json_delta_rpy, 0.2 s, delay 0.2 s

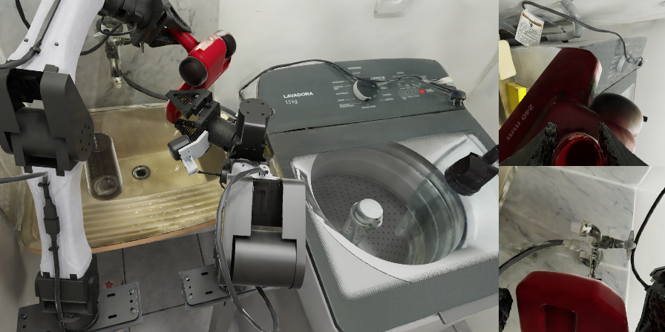R 297 -83 749, 73 69 -2, -13 17 98, 92. L 401 -113 857, 17 -81 -56, -9 -57 81, 29. Camera -250 1 1253, 57 -29 -77, -29 -95 14

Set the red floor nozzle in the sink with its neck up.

{"right": {"position": {"x": -13.7, "y": -12.0, "z": 1.5}, "rotation": {"roll": -0.1, "pitch": -0.3, "yaw": 0.0}, "grip": 0.99}, "left": {"grip": 0.00}}
